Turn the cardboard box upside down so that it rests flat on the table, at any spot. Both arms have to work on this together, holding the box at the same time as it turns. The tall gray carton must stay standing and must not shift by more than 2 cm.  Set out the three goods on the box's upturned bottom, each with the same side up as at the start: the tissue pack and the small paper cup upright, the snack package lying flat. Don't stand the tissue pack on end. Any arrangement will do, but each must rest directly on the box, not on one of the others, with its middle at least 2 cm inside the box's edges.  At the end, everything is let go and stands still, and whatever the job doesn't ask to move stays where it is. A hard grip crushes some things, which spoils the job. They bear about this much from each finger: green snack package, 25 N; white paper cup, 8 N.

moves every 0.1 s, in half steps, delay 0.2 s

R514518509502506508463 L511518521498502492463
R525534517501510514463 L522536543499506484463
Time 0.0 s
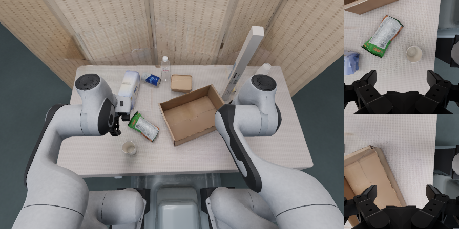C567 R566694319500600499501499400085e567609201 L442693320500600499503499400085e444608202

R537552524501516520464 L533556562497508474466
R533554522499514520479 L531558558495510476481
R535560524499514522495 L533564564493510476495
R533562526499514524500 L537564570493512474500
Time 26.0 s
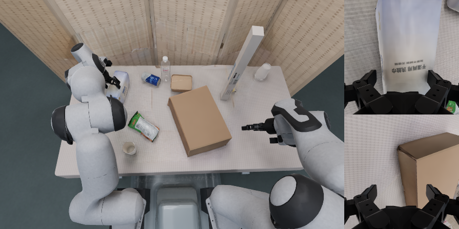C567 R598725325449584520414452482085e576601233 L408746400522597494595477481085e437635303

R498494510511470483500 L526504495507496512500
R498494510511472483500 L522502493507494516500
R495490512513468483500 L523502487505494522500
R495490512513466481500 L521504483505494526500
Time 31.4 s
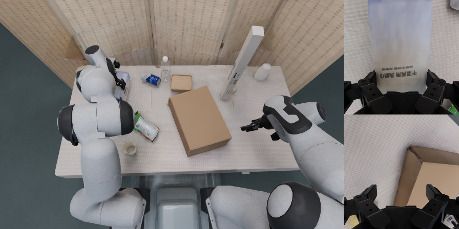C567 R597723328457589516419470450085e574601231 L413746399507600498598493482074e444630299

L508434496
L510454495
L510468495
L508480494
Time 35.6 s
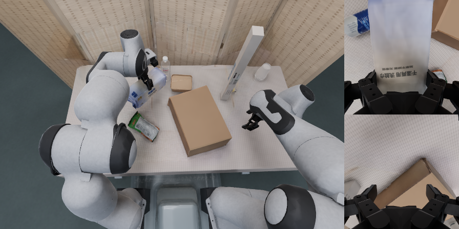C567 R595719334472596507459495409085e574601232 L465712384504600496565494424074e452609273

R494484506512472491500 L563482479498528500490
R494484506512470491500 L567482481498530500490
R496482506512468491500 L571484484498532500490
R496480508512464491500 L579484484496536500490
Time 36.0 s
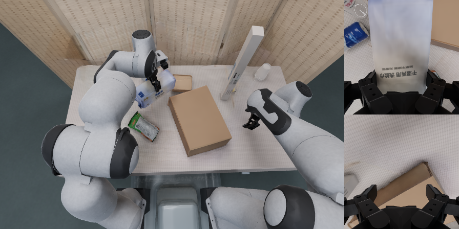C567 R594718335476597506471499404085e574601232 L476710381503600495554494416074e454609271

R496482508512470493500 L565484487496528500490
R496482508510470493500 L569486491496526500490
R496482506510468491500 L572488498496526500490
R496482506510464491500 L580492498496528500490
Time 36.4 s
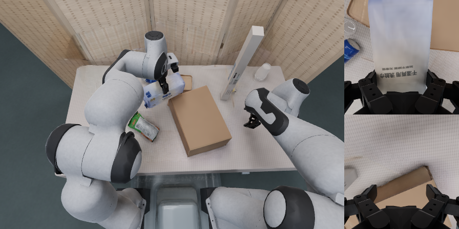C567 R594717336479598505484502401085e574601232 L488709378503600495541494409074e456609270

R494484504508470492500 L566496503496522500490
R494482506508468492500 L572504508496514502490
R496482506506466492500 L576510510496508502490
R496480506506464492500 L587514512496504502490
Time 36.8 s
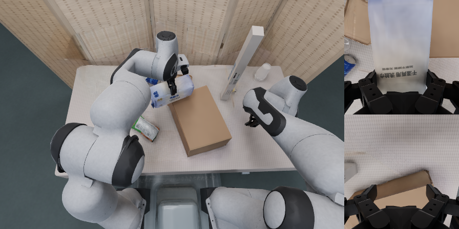C567 R594715338483598505498504400085e574601232 L499707375503600495531494405074e458609270

R496484504506470494500 L573512514
R496484504504468494500 L577516514
R496484502504466492500 L578520512
R496484504504464492500 L580522512496498502490
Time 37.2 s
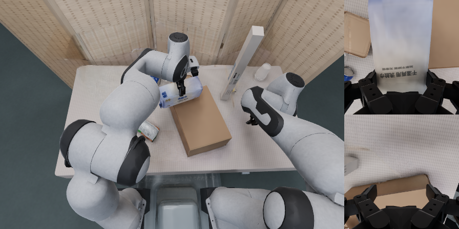C567 R594714339486599504511506401085e573601232 L510708374503600495528495404074e461611272

R496484502504470494500 L567520513496498502490
R496484502502468494500 L557524513496498502490
R498486502502468494500 L545526514496496502490
R498486504502468494500 L537528516496496502490
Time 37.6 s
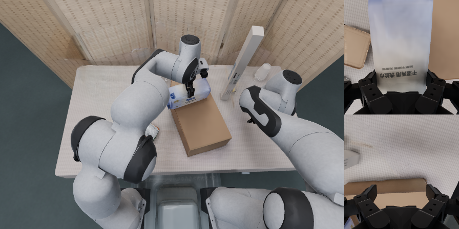C567 R594713340490599503525506403085e573601232 L521710373503600495527495404074e465613274

R498486504502470494500 L533526516
R498490502502476496500 L529522515
R498490502502476496500 L523522517
R500490502500474496500 L517522517
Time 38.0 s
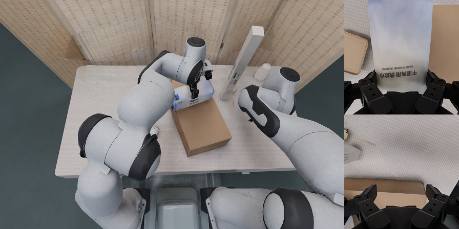C567 R594711341493600502537505407085e573601233 L525713373502600494527494404074e468615276

R500488502500472496500 L513524517
R500488504500470496500 L511526517
R500490506500472496500 L511526517
R498494504500478496500 L511522515
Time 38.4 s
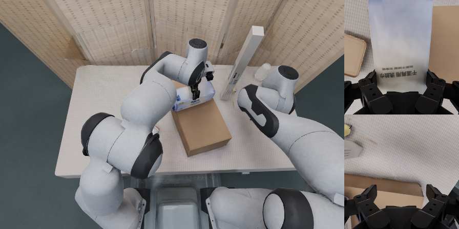C567 R594710341495600502546504411085e573601233 L527715373502600494527494404074e469616277

R498496502500484498500 L511518515
R498498500500490500500 L511512515
R500498500500492500500 L509510514
R500500500500492500500 L509508514
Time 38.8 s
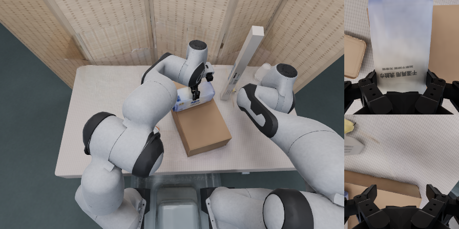C567 R594709342497600501552503415085e573601233 L527717373502600494527494404074e469617278

R500500500500492500500 L509508512
R500500500500494500500 L509508512
L507506510
L506504508
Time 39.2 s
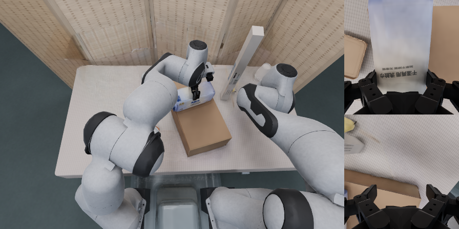C567 R594709342497600501554503416085e573601233 L527718374502600494528494404074e469617278

L502506504
L500506500
L498504498
L498502498
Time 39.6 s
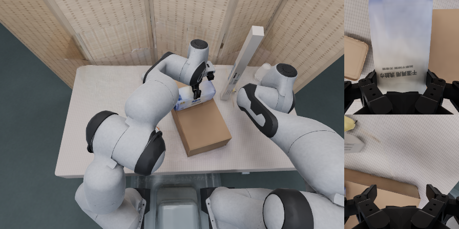C567 R594709342497600501555503416085e573601233 L528718375502600494528494404074e470618279

L498502496
L498500496
L498500496
L498500496
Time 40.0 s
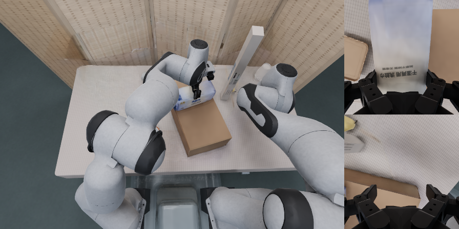C567 R594709342497600501555503416085e573601233 L528718375502600494529493404074e470618280

L498500496
L498500496
L498500496
L498502496
L498502496
L498502496
L498502496
L498502496
L498502496498500500514
L498502496498500500511
L498502496498502500511
hold
L502496500
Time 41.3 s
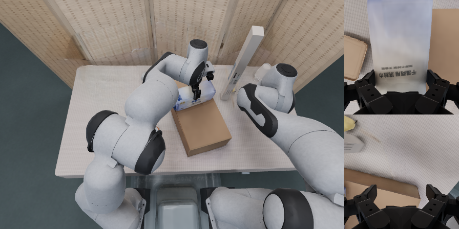C567 R594709342497600501555503416085e573601233 L528719375502600493529493405083e470618280

L504496500
L504496500
L504496500
L502496500
L502496500
L502496500
R470504493500498500500 L502474500
R443506487 L502452500
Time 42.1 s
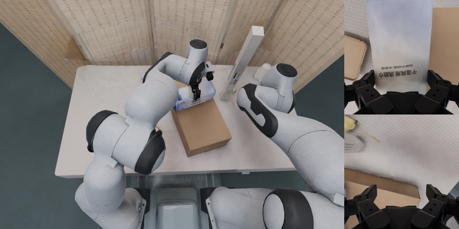C567 R594709342497600501555503416085e573601233 L528719375502600493529492404085e470618280

R431508485 L502442502
R413510478502498500500 L480436499
R405510471502498500500 L456436498
R400510467504498500500 L436440497
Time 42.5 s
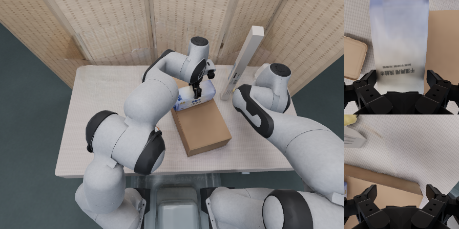C567 R588710342497600500557501418085e573601233 L529715375502600492528492404085e470618279

R419504470 L438452497
R417504472506500500500 L424466492504504502500
R415506472508500502500 L413478486504510502500
R405508471508500502500 L399484483504514502500
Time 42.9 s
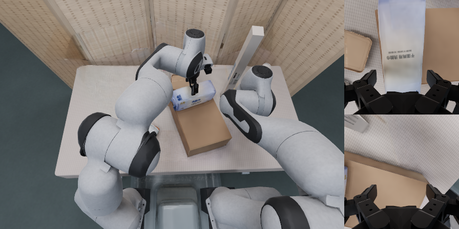C567 R575712339499600498559499419085e572601232 L523707376503600492527492404085e466615277

R419508474508500504500 L413486484504510502500
R417508472508502504500 L409486485506512502500
R415508472506502504500 L407488485506514502500
R405510469506502504500 L399490485508518502500
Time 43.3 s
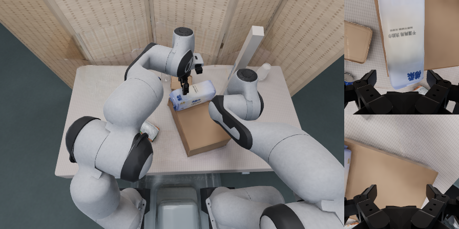C567 R564713337500600498561498421085e571601230 L512704374503600491521491403085e462612274

R421508474506502504500 L415492488508514502500
R419510472506502502500 L411492488510516502500
R417512472506502504500 L407494487510516504500
R409514469506500504500 L397494487510520504500
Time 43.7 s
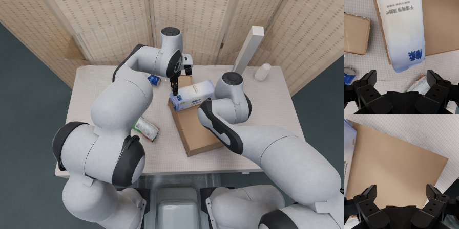C567 R552715335500600498563498422085e570601230 L501703373504600491513491401085e457609270

R425512474506502504500 L411496488508514504500
R423514474506502504500 L407496487508516504460
R421516474504502504500 L405496487510516504460
R411520474504500504500 L395498485510520504460
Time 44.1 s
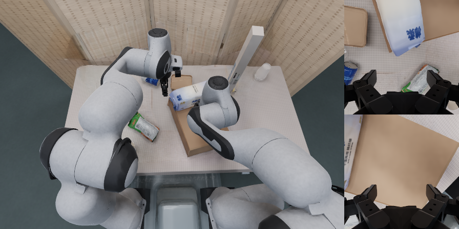C567 R540716332501600498565498424085e569601229 L490703372504600492505492400083e453607266

R427520478 L411498486510516506473
R423522478 L409498483508516506488
R419524478502502502500 L407498483508516506500
R409526475 L399498485508520504500
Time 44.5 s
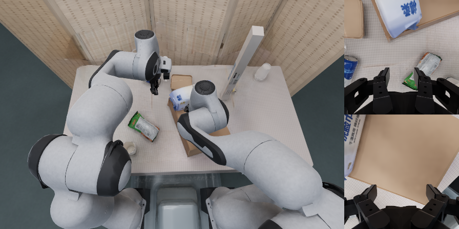C567 R529717328501600499566499425085e568601230 L478703371504600493496493400041e450605263

R423522482 L413498488508516504500
R419520484 L409500485510516504500
R417520484500504504500 L407500485510516506500
R407522483500504506500 L399502483510520506500
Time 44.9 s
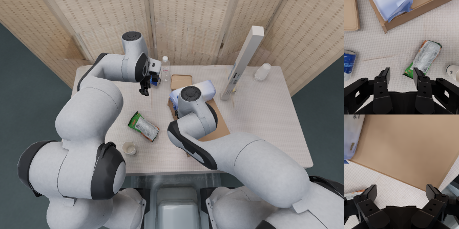C567 R518720325502600500568498426085e566600232 L467703369504600493488494401040e447604260

R421520486500504506500 L415502484508516506500
R417522484500506506500 L411502484508516506500
R415522484500506504500 L409502481508516506500
R405522479500506504500 L399504481508520506500
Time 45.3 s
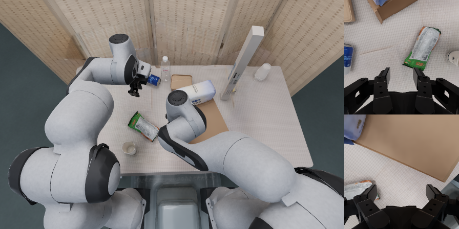C567 R507722322502600500568498427085e563600236 L456704368503600495479496402040e444603258

R421520484500506504500 L415502484506516504500
R419522484500506504500 L413502484506516504500
R417522484502506504500 L411504484508518506500
R409524483502504504500 L403506483508520506500
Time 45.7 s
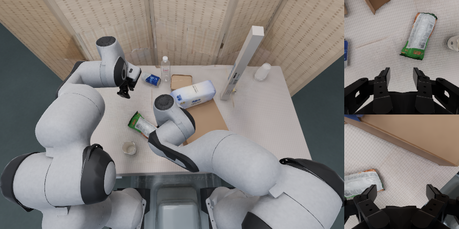C567 R495724319502600499568498426085e559601240 L444705367503600495471496404040e442603256

R425520486 L419506482508516506500
R423522486 L415506480506516506500
R420524488 L411506482506516506500
R411524486 L403506481506520506500
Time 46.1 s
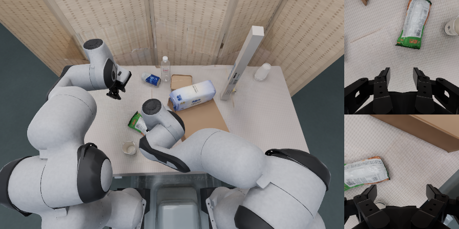C567 R483726315501600499567499426085e555602245 L433706365503600496463498407040e440602255

R424522488 L417504484506516506500
R420524488 L415508482506516506500
R417524488 L413510484506518506500
R409526485 L405514483506520506500
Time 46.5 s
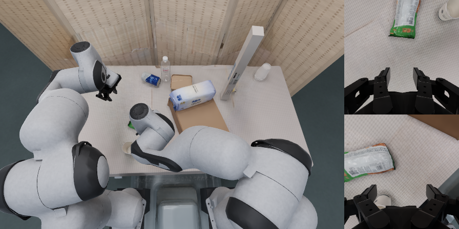C567 R472729312501600499567499426085e551603251 L421707364503600497455499411040e439602255

R422522488 L419512484506516508500
R419524486 L417516486504510508500
R419522488 L419518488504506508500
R419522488 L416520490502504508500
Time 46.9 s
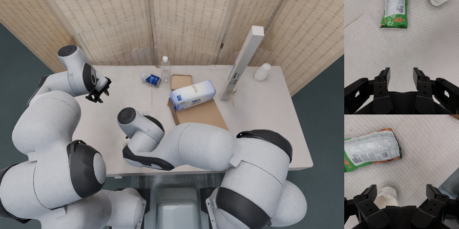C567 R462732310502600500567499426085e546606257 L410708362503600499448501415040e437602254

R423520486 L418522492502504508500
R444514491 L440520495502502508500
R454512494 L448518499502502506500
R460508496 L456518502500502506500
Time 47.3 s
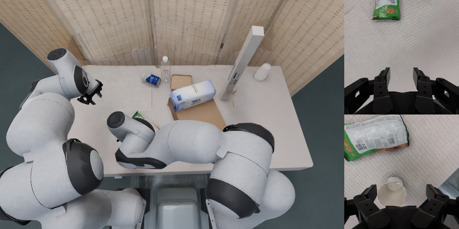C567 R451735307501600500567499426085e541609262 L401709360503600500446501416040e436603255

R464506496 L456516502
R466504494 L456516504
R468504494 L458514506
R472502495 L460512508
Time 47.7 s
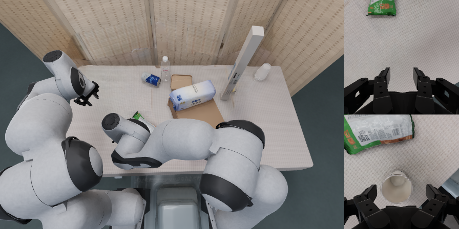C567 R446737307501600500567499426085e537611265 L397711359502600499446501416040e435603255

R474502495 L462512508
R476502495 L464512508
R480502497 L466512508
R484500499 L472510509
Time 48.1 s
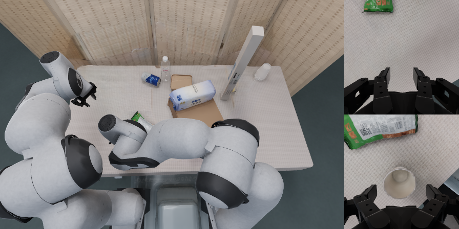C567 R443737306500600500567500426085e535613266 L393712358502600499445500416040e435603256

R490498500 L476508509
R494498502 L479508511
R496496502 L481508511
R496496500 L482508509
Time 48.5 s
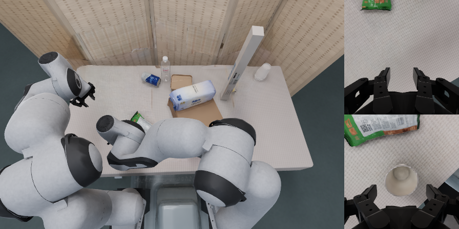C567 R441738305500600500567499426085e534613267 L392712358502600499445500416040e435603257

R496496500 L484508507
R498496498 L490506505
R498498498 L496502504
hold
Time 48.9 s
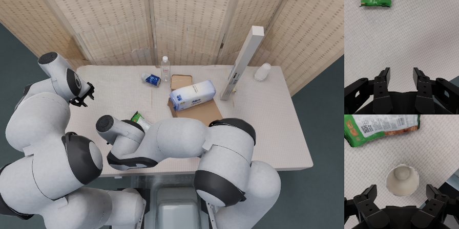C567 R441738306500600500566500425085e534613267 L390713359500600499446500416040e435604258

hold
hold
hold
hold
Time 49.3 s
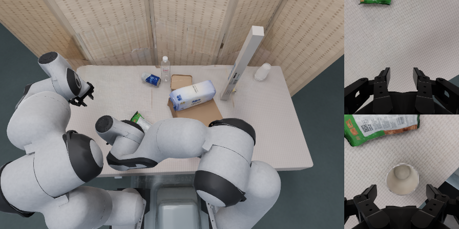C567 R440738305500600500566500425085e534613267 L389713359500600499446500416040e435604259

hold
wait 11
R504528500
R506550500
R506556500
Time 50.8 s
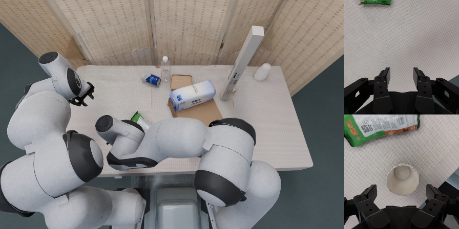C567 R440738305500600500566500425085e534614267 L390713359500600499445500416040e435604259

R502562502
R502558504
R500550504
R500540504
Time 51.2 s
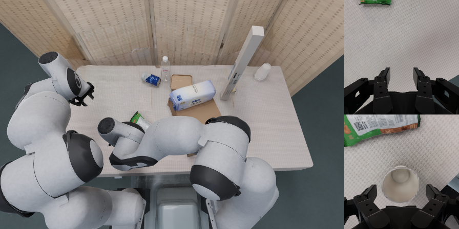C567 R441745305502600499567498426085e532616270 L389713359500600500445500416040e435604259

R498530502
R498524502
R496522502
R496522502
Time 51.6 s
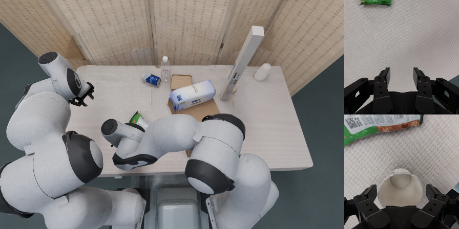C567 R442751305502600498567498426085e530619273 L390713359500600500445500416040e435604259

R496522500
R496522500
R496518500
R496512500
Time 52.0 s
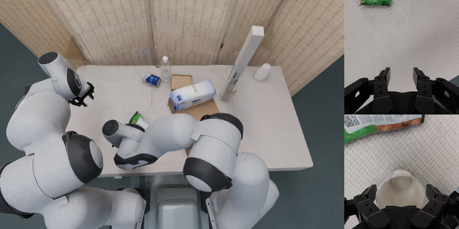C567 R442753306501600498567498426085e529620274 L390713359500600500445500416040e435604258

R496508502
R496504502
R496502502
hold
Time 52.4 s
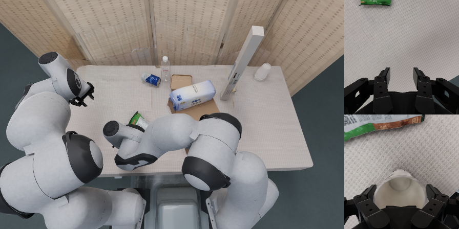C567 R442755305501600498567498426085e529621275 L390713359500600500445500416040e435604258

hold
hold
hold
R504498500
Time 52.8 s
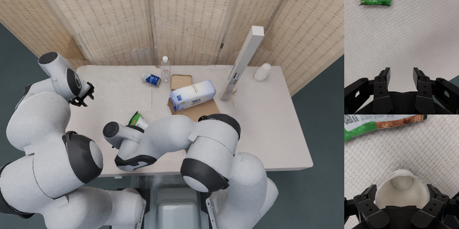C567 R441755306500600500566500425085e528621274 L390713359500600500445500416040e435604258

R504496502
R502496500
R502496500
R502496500
R502496500
R502496500
R502496500
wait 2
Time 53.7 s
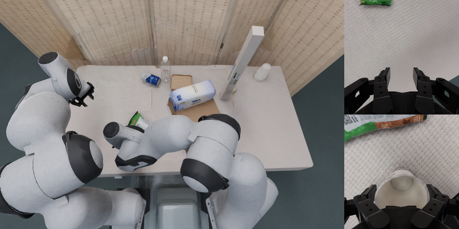C567 R441755306500600500566500425085e528621274 L390713359500600500445500416040e435604258

hold
hold
hold
R500500500500500500479
R500500500500500500479
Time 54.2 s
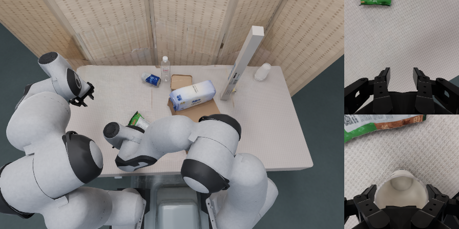C567 R441755306500600500566500425085e528620273 L390713359500600500446500416040e435604258

R500500500500500500480
R500500500500500500495
hold
hold
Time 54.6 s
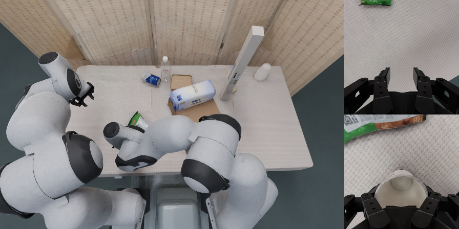C567 R441755306500600500566500425064e528620273 L390713359500600500446500416040e435604258

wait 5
R500486500
R500472500
R500436500
R502406498
R502418494
R502442492
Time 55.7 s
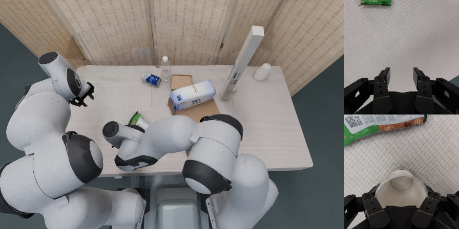C567 R441751306500600501566501425064e529619272 L390713359500600500446500416040e435604258

R502472490
R505496488492498500500
R502504490492498500500
R500504494494498500500
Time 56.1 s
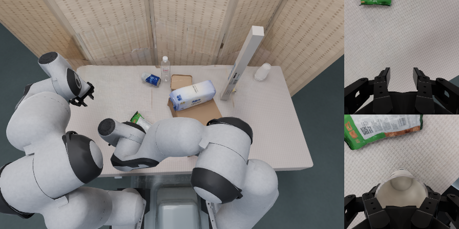C567 R441742307500600503565503424064e533615268 L390713359500600500446500416040e435604258

R496500498
R494500498
R494500500
R494500502
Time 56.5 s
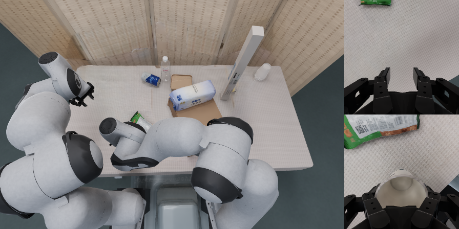C567 R442743306500600501566500425064e533615268 L390713359500600500446500416040e435604258

R496500502
R496500504
R496500504
R496500502
R496500502
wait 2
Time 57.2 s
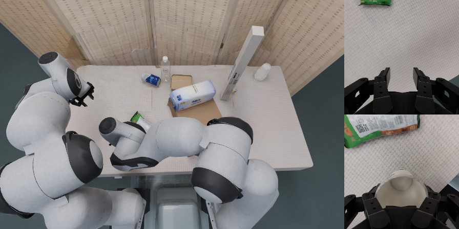C567 R442742306500600500566500425064e533615268 L390713359500600500446500416040e435604258

hold
hold
hold
hold
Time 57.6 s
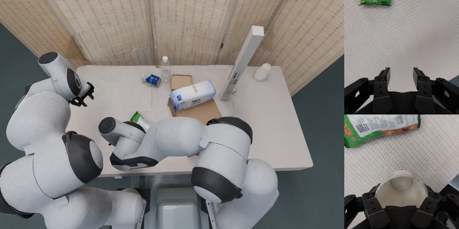C567 R441743306500600500566500425064e533615269 L390713359500600500446500416040e435604258

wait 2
R540474506500516500500
R580448512500532500500
R605434517502540500500
R621426518504542498500
R624428512506542498500
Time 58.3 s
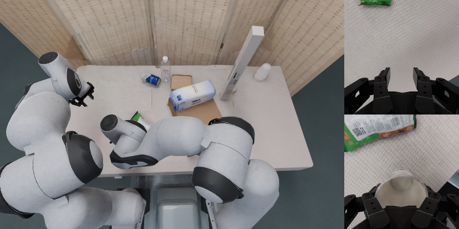C567 R444741307499600497560498420064e535613267 L390713359500600500446500416040e435604258

R598446501506534496500
R596454501508534496500
R596460505506536498500
R606462509506538498500
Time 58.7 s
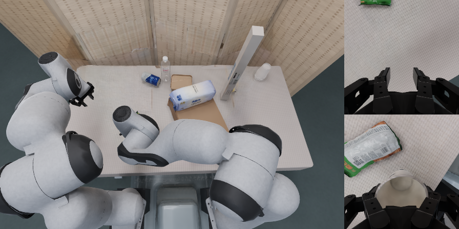C567 R457732310499600497547498412064e544607259 L390713359500600500446500416040e435604258

R594466511506532498500
R597466515506534498500
R599466515506538498500
R605464517504540498500
